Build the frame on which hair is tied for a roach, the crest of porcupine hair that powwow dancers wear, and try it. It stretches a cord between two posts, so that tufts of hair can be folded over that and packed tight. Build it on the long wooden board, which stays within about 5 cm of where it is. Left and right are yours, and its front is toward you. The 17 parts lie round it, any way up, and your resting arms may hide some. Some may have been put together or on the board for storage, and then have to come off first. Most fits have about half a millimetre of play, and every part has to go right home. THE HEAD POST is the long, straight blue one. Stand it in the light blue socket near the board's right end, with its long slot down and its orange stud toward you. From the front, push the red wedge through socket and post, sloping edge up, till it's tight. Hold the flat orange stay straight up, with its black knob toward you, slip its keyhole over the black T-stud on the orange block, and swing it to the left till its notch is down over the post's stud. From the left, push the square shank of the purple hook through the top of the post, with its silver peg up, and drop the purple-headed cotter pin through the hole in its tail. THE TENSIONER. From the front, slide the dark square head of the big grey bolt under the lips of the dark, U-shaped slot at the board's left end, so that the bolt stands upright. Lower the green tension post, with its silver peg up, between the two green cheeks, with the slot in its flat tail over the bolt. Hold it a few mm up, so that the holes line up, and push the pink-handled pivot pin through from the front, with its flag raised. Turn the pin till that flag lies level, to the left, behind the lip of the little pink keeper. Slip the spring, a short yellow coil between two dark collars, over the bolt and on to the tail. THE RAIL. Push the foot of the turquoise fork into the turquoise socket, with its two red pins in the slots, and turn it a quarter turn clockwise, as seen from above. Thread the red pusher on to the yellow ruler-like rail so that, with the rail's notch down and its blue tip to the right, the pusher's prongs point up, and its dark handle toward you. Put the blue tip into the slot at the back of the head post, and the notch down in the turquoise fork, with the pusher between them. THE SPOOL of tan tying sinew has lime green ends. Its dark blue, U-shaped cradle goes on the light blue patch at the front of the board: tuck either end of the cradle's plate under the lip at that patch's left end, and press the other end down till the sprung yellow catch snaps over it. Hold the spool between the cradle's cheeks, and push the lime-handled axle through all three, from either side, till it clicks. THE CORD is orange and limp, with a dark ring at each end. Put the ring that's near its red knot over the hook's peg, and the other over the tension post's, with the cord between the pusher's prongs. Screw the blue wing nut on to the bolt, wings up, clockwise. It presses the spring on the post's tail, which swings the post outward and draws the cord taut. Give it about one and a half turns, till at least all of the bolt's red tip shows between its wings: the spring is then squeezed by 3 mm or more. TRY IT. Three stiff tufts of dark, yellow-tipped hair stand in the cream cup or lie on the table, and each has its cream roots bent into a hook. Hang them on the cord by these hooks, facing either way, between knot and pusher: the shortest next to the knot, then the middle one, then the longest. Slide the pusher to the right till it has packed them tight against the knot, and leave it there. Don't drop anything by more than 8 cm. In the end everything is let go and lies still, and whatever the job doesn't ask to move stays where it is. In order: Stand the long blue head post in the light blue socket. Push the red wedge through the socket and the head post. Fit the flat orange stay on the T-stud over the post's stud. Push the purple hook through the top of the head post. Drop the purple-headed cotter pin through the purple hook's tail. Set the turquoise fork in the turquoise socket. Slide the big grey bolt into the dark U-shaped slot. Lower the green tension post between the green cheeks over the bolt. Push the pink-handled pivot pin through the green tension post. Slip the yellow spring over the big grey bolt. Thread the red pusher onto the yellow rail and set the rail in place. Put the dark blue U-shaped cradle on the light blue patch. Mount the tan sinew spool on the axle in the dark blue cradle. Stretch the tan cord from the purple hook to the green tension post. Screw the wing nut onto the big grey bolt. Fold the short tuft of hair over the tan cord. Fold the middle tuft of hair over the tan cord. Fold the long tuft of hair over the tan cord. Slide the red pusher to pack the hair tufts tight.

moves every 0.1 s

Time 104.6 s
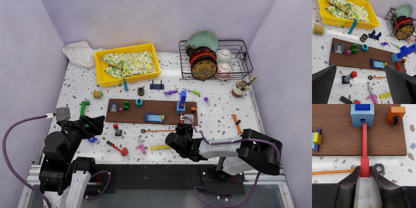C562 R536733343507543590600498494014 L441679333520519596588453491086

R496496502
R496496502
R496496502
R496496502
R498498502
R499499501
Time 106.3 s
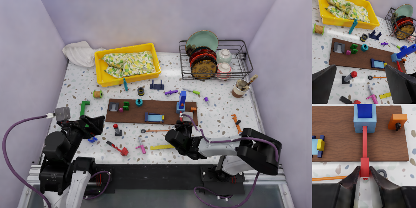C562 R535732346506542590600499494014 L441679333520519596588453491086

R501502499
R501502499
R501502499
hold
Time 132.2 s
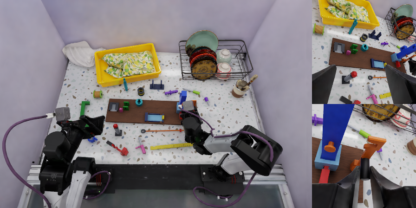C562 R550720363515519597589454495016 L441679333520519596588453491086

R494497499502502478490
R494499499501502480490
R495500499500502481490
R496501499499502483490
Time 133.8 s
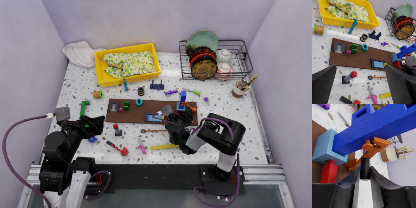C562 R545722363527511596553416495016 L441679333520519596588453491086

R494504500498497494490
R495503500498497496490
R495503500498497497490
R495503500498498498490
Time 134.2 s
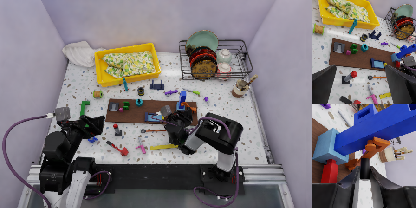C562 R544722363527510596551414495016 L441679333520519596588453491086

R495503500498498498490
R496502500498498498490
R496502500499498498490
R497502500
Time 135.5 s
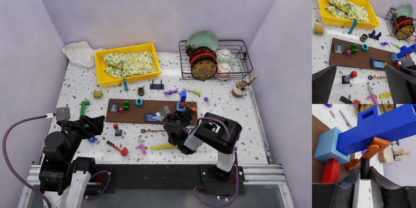C562 R544723363526511596548413497016 L441679333520519596588453491086

R507499498502499523490
R509497498502499526490
R509497498502500520490
R508497498501500514490
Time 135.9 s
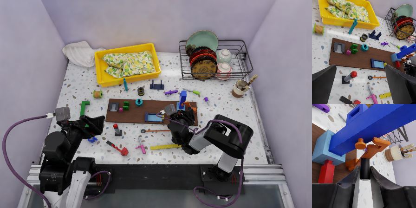C562 R546721363524513596563422495016 L441679333520519596588453491086

R504498499500501505490
R502499499499501498490
R499499500498502494490
R498499500498502492490
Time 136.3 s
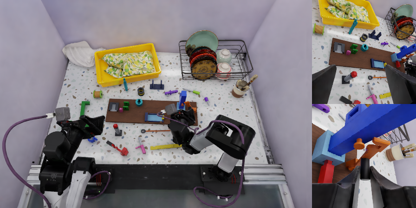C562 R546721363524514596562422496016 L441679333520519596588453491086

R496499500499502489490
R496498500500502489490
R495498500501502488490
R495498500501501489490
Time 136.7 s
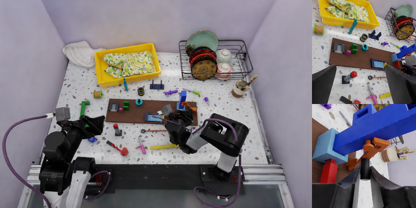C562 R545722363526513596554416497016 L441679333520519596588453491086

R495498500501501489490
R495498500501501489490
R496499500501501491490
R496501500501501492490
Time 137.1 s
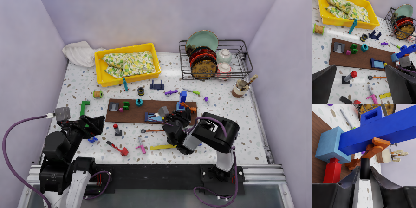C562 R543723363527510596543410497016 L441679333520519596588453491086

R496501500500501494490
R497501500500500495490
R498501500499499496490
R497501500499499496490
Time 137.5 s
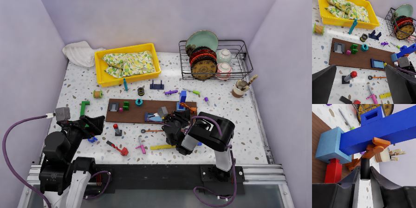C562 R543723363529508595542409495016 L441679333520519596588453491086

R498501500499499496490
R497501500499499496490
R498501500498499496490
R498501500498499497490
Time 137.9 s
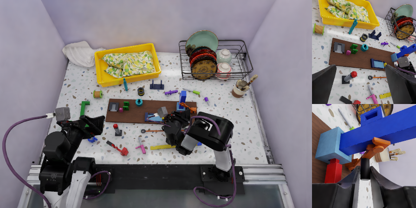C562 R543723363529508595541409495016 L441679333520519596588453491086

R498501500498498497490
R498501500498498497490
R498501500498498497490
R498501500498498497490
R498501500498498497490
R498501500498498497490
R498501500498498497523
R498501500498498497523
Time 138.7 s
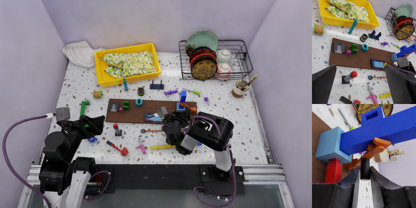C562 R543724363529508595540409495016 L441679333520519596588453491086

R498501500498498498521
R506498497501504500500
R510497497502505502500
R510497497502505502500
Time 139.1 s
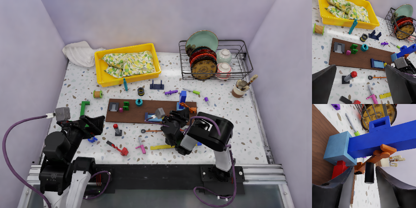C562 R540724364523510597537407501037 L441679333520519596588453491086

R509498497502505502500
R511500487502507502500
R514502479502509501500
R514503477501510501500
R508498479502507502500
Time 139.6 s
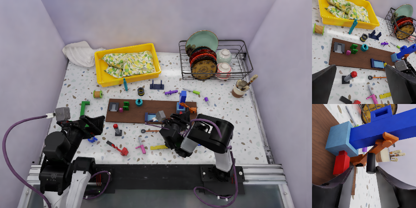C562 R541726360526510596537407500037 L441679333520519596588453491086

R504495484503506503500
R501494486503504502500
R500494488503503502500
R500493490503503502500
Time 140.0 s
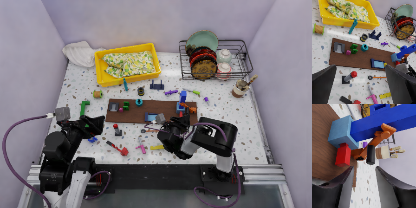C562 R540725355527511596538408500037 L441679333520519596588453491086

R499491492503503503500
R498491492503503503500
R497491493503503503500
R499492494504503502500
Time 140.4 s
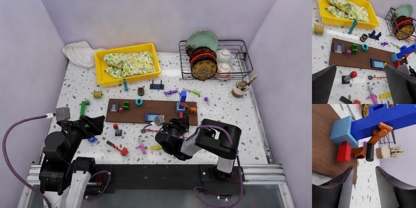C562 R539724353525511596540408500037 L441679333520519596588453491086

R501493496503503501500
R503494498503504501500
R504494499503504501500
R503493499503504501500
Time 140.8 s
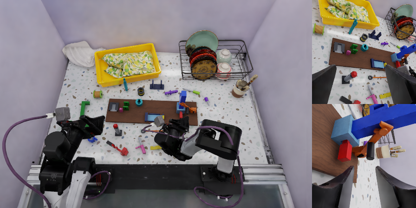C562 R539725353526511596540408500037 L441679333520519596588453491086

R502492500504504502500
R501493500503503502500
R500495500503502502500
R500497500
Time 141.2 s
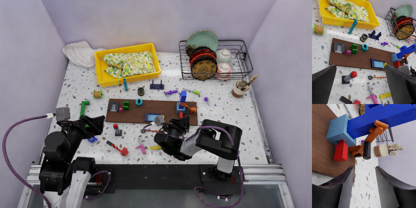C562 R539723352528509596541409496037 L441679333520519596588453491086

R499498500
hold
hold
hold
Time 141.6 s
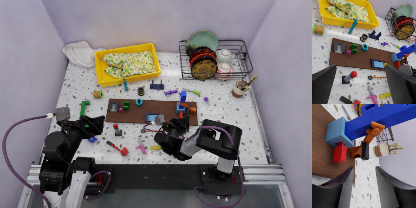C562 R539722353529508596543410494037 L441679333520519596588453491086

R501502500
R501502500
R501503500
R501503500
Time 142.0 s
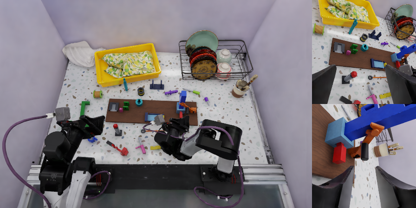C562 R539722353528507596542410494037 L441679333520519596588453491086

R501503500
R497498500497499496500
R493492501496498493500
R487484503495497491500
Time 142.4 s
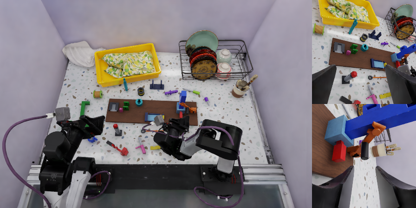C562 R539722352529508595537407497037 L441679333520519596588453491086

R480475505495496493500
R475464508493494491500
R474457509490492487500
R475448511487490484500
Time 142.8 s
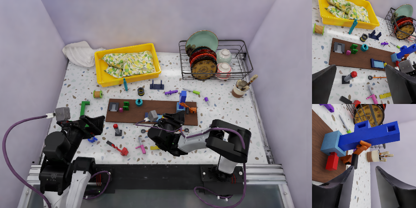C562 R531711355525511596533406502037 L441679333520519596588453491086

R478442512484488482500
R485439514482487481500
R492439516480486480500
R501446518477486479500
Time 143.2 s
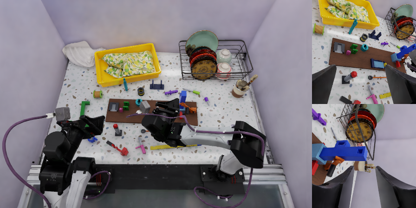C562 R524690359516520597522404516037 L441679333520519596588453491086

R507452520475486479500
R510463520474485480500
R511471519473484482500
R510481518473484484500
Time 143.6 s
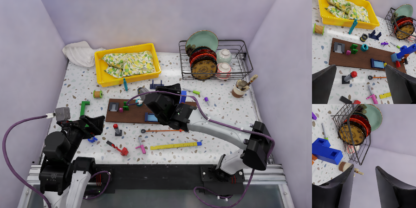C562 R525676367509537592506407537037 L441679333520519596588453491086

R509486518472484486500
R505495519472483489500
R501505521471483489500
R497517521470482490496
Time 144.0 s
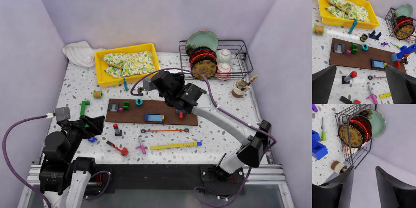C562 R527670375502556583493417556037 L441679333520519596588453491086

R494521521470481492500
R492526521471481495495
R491528522471481498500
R490534522472482500500
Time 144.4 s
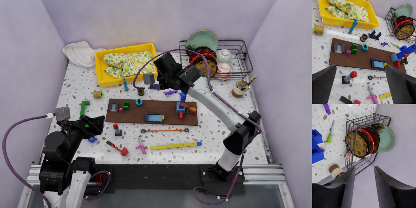C562 R526675384495574567481433572032 L441679333520519596588453491086

R488538523472483502500
R491532513478486502500
R492534511480488503500
R494535509481489504500
